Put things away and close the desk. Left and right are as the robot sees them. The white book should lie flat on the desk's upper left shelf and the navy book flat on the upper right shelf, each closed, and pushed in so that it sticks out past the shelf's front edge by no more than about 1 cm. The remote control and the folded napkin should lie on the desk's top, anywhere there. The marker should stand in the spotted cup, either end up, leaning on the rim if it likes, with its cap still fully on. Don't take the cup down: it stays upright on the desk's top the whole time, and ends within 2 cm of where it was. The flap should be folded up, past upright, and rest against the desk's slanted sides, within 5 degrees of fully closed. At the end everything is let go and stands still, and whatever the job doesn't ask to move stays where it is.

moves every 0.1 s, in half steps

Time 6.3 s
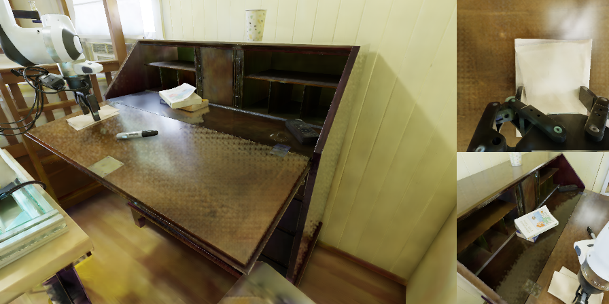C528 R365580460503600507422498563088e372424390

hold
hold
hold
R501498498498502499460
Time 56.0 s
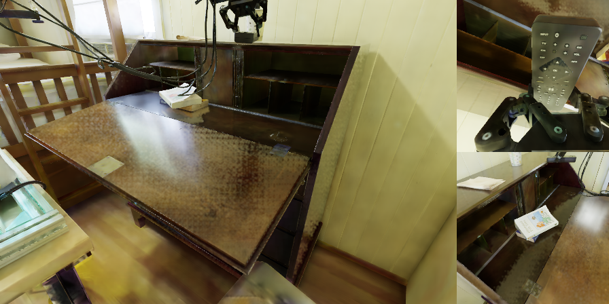C528 R515505453527585545404517524058e396425369

R448476518492516497490
R449476526494516498490
R444472540495516496490
R452478529495512496490
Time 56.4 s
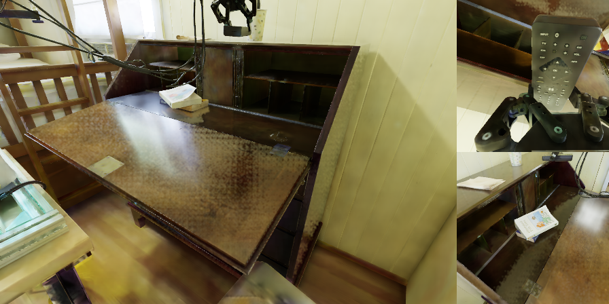C528 R509501461529586543406517530058e393423370

R453480534495512496490
R453482537495514496490
R452482549495516496490
R460484538495512496490
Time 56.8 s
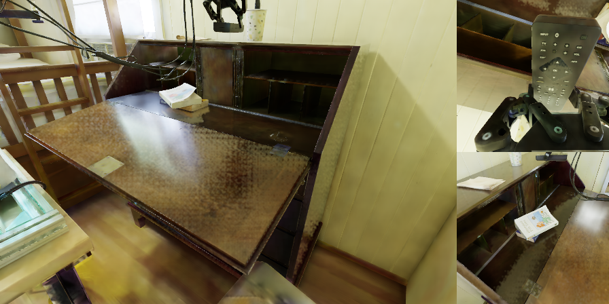C528 R502499470531586541408516535058e390423372

R461484543497512498490
R466484547498514496490
R466484557496514495490
R473488545496512495490
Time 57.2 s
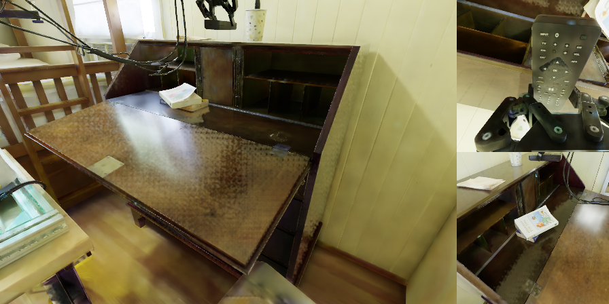C528 R495497479533586539410516541058e389423374

R475490554497510498490
R479494560497512498490
R477496571497514498490
R483498555496510499490
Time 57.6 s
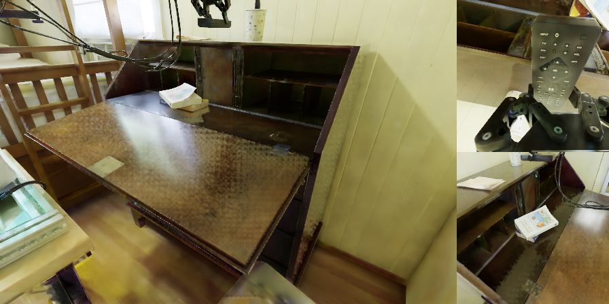C528 R490496490535586538412516546058e389424378

R488500561496510499490
R494502566496510499490
R498502577494512498490
R499502563494508498490
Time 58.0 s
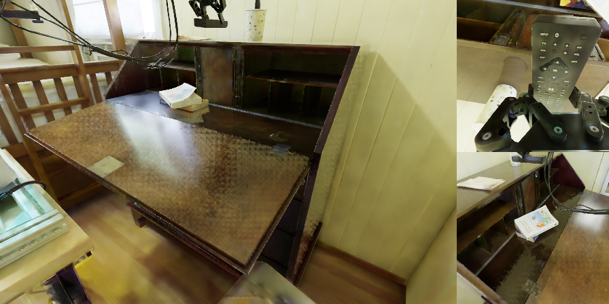C528 R487495500536586536414515549058e391427383

R511508567494506498490
R525510572494506498490
R533512581495506496490
R531512567495504496490
